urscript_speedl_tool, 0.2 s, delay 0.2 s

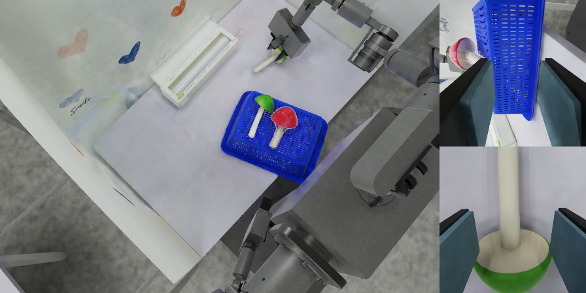R 213 1157 692, -29 95 -11, -53 -6 85, 46. L 146 1104 110, 37 42 83, -16 91 -39, 28. Camera 1234, 0 96 27, 100 0 0

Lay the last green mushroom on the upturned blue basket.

speedl(in_tool([-0.003, 0.002, 0.071, 0.00, 0.01, -0.03]), a=5) # right
rq_move(140) # right
speedl(in_tool([0.000, 0.000, 0.000, 0.00, 0.00, 0.00]), a=5) # left
rq_move(167) # left
